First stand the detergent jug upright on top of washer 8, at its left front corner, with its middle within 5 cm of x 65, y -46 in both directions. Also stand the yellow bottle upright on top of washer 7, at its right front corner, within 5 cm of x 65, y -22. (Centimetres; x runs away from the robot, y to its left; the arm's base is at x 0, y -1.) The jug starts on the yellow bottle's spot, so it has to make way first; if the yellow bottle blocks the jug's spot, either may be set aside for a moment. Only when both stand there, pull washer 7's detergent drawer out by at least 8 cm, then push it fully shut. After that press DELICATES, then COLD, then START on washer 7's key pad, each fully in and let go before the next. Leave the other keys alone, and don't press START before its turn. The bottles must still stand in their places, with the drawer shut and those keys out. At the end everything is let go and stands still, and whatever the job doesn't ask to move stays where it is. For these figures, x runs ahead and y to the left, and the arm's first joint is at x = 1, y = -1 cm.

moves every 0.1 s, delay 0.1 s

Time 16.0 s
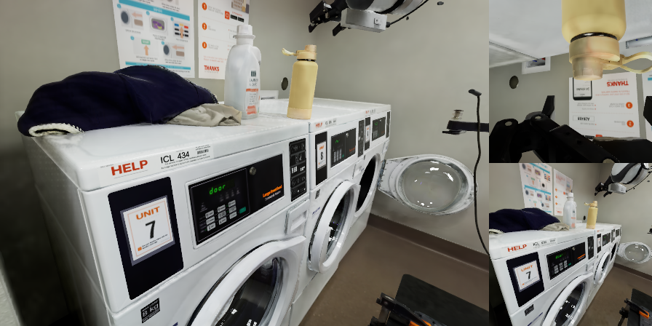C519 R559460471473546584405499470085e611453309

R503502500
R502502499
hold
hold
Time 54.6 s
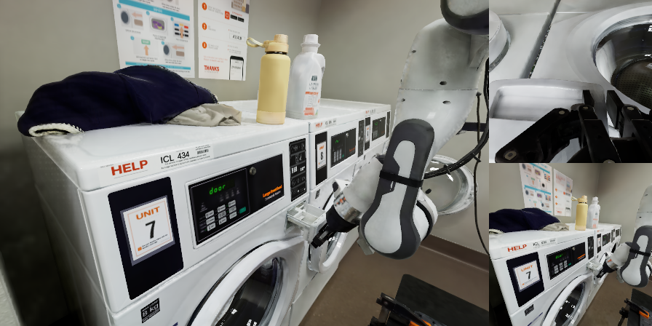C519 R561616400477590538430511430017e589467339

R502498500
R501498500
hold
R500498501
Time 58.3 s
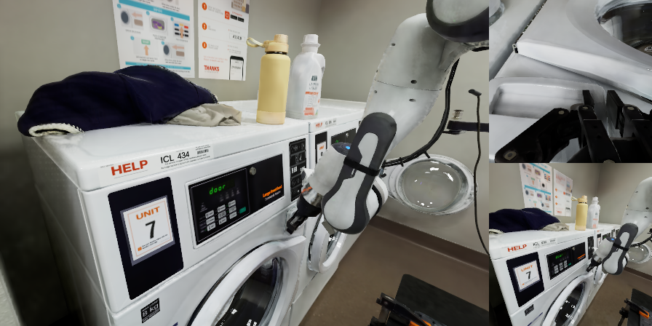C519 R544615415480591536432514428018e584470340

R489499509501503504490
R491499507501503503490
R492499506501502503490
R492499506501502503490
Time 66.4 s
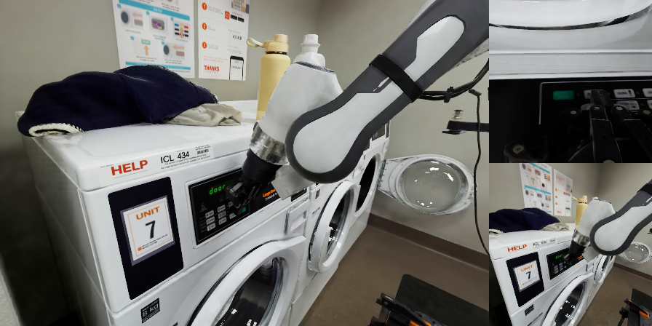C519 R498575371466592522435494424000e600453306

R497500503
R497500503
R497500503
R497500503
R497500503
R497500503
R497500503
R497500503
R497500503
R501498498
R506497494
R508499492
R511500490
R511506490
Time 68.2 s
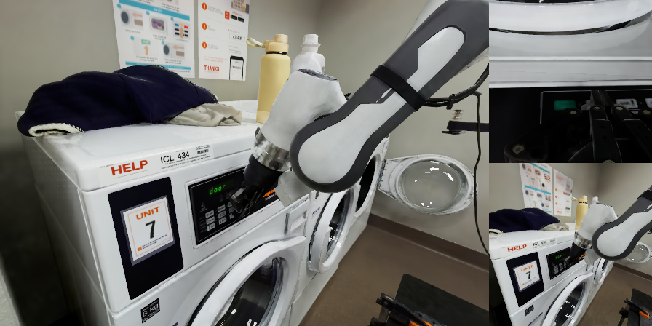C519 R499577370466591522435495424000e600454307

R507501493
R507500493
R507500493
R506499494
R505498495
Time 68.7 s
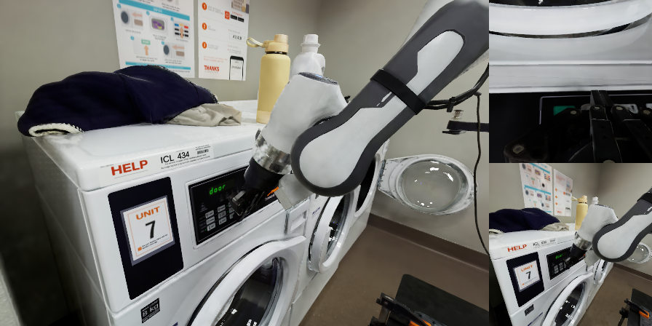C519 R499578370466592522435494424000e599454307

R504496497
R503496498
R503497499
R502498499
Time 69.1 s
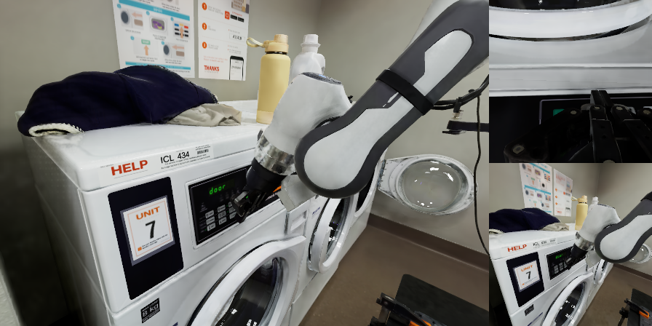C519 R500578369466591522435494424000e600453306

hold
hold
hold
hold
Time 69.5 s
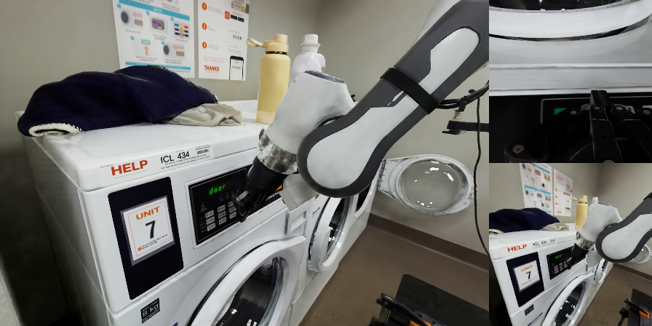C519 R501577368466591522435494424000e601453305

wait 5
R497502503
R494502505
R493502506
R491503508
R489503510
R487504511
R488504510
R490503509
R492503507
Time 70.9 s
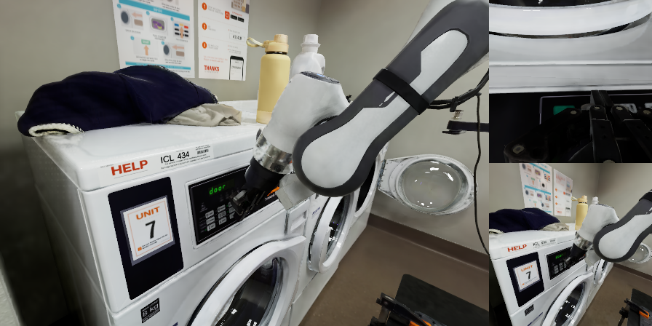C519 R499578370466591522435494424000e600454306

R493502507
R494501506
R494501506
R495501505
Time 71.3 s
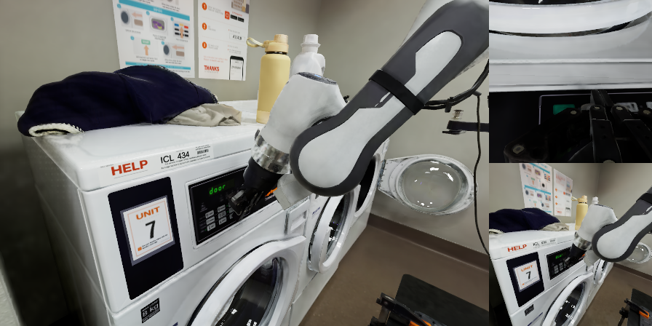C519 R498578370466591522435494424000e599454307

R497502504
R497501503
R497500503
R497500503
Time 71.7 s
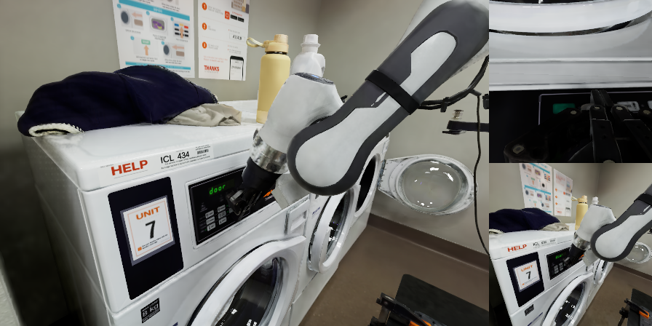C519 R498578370466592522435494424000e598454308

R497500503
R497500503
R497500503
R497500503
R497500503
R497500503
R497500503
R502499499
R507498494
R511497493
R516496493
R522497499
R528497504
R526496504
R523495503
R520495501
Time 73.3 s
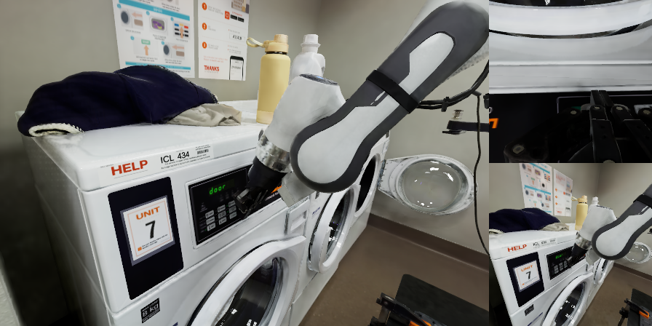C519 R502579374468592522435495424000e599454308

R514496499
R510497497
R505497495
R501498495
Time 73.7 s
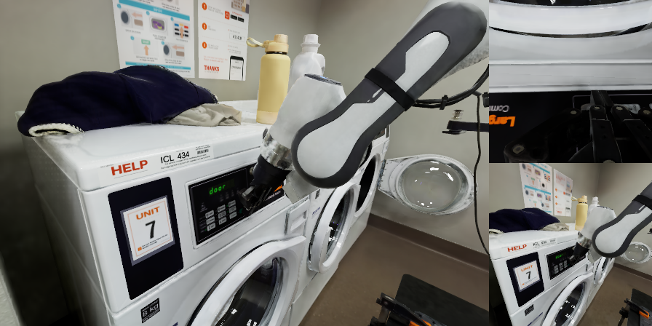C519 R504579377468592523435496424000e600454308

R501498495
R498498497
R496499499
R494500501
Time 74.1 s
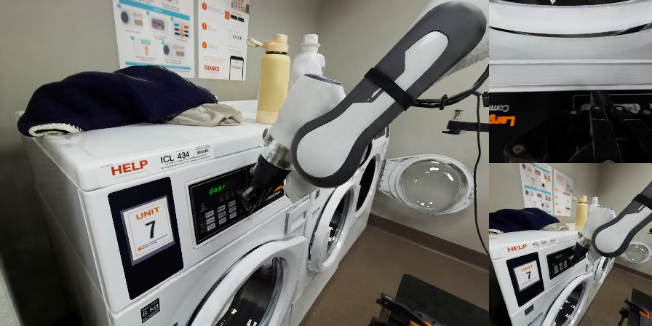C519 R504579377468592523435496424000e600454308

R494500501
R495499501
R495499501
R495499501
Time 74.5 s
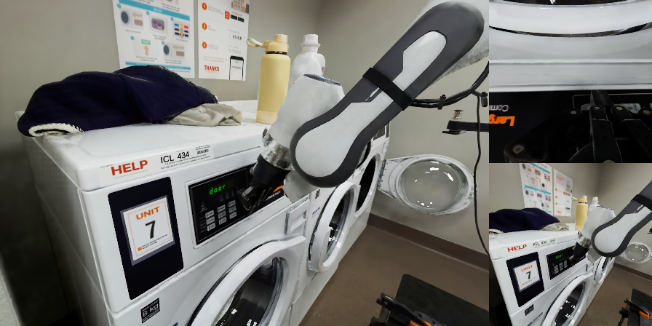C519 R504579377468592522435495424000e600454308

R495499501
R495499501
R495499501
R495499501
R495499501
R495499501
R495499501
R495499501
R495499501
R495499501
R500498496
R504497492
R513494484
R522491476
R532483468
R539475461
R543468457500499501540
R545466455500499501540
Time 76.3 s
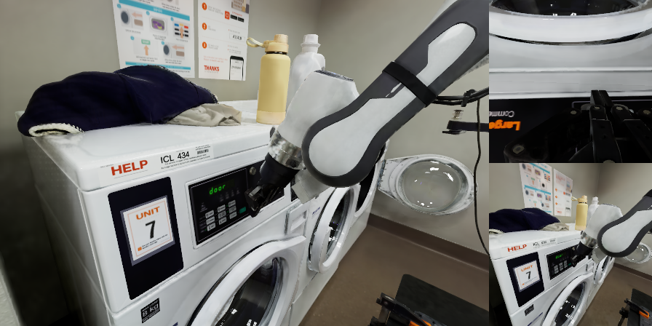C519 R509576373467592522435495424001e606453303

R541470459501500501540
R536477464501500502540
R528487473500501501540
R521495480500501501540
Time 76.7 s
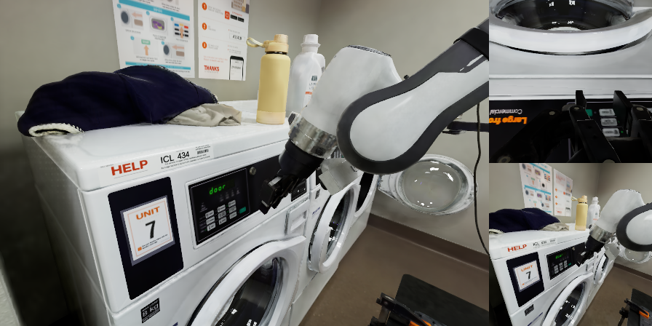C519 R517567365467592522436495423036e620453293

R515499485500501501540
R512502488500501500534
R510503489499501500525
R510503489499501500516
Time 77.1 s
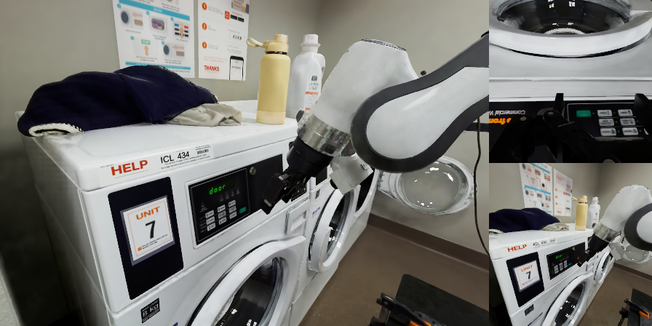C519 R519566363466591523436495423073e625454290

R509501491500501501506
R506500493
R503499495
R501499498
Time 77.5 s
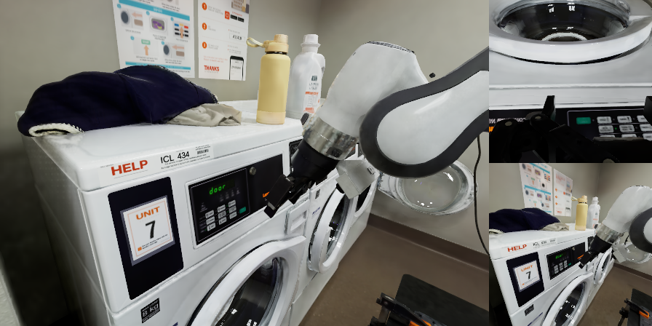C519 R521567361466591522435495424085e627454288

hold
R498500501
R497501502
R497501502
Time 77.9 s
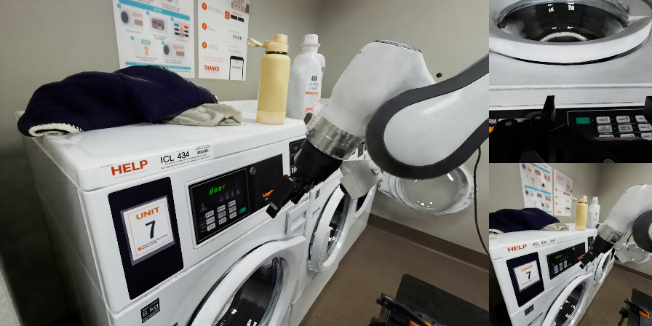C519 R522566360466591523435495424085e628455287

R497501502
R497501502
R497501502
R497501502
R497501502
R498501501
R498500501
R498499501
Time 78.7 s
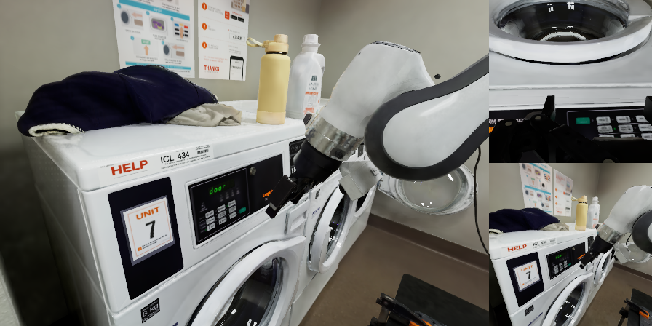C519 R522567361466591523435495424085e628455288

R498499501
hold
hold
hold
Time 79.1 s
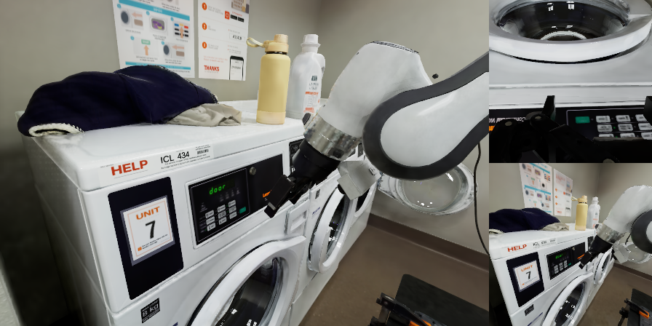C519 R521567361466591523435495424085e627455288

hold
hold
hold
hold
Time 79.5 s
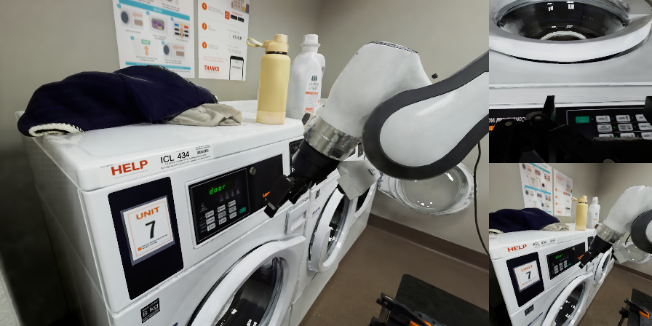C519 R521567361466591523435495424085e627455288

hold
hold
hold
hold
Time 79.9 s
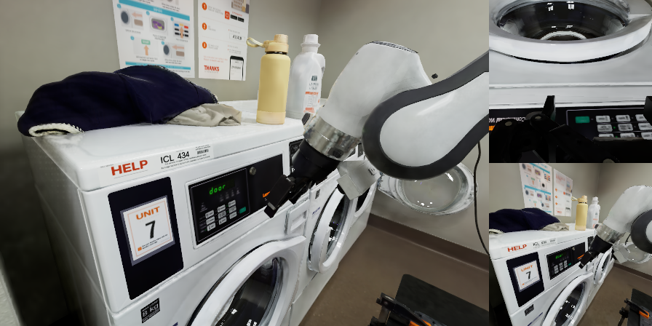C519 R521567361466591523435495424085e627455288

hold
hold
hold
hold
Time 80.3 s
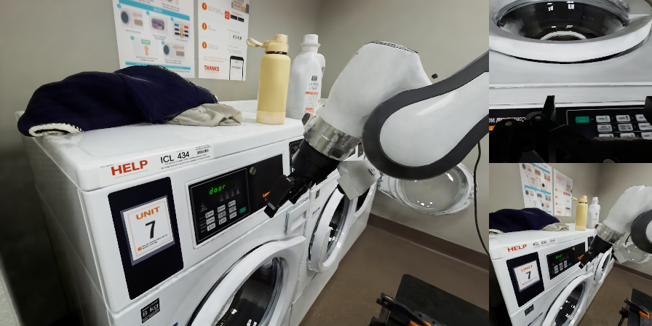C519 R521567361466591523435495424085e627455288

done
